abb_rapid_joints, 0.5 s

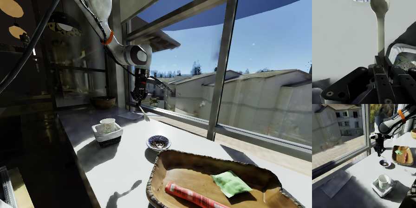R joints -22 12 21 -115 2 122 -84, 570 -1 240, -8 11 -99, -99 14 9, 10. Camera 88 -410 388, 84 49 -22, 51 -86 2
MoveAbsJ [-22.3,11.9,20.9,-114.7,1.7,122.0,-84.4], vmax, fine, tool0;
g_MoveTo 9.9;

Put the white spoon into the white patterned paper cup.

MoveAbsJ [-23.4,-6.4,24.3,-128.1,33.0,114.0,-112.7], vmax, fine, tool0;
g_MoveTo 0.3;
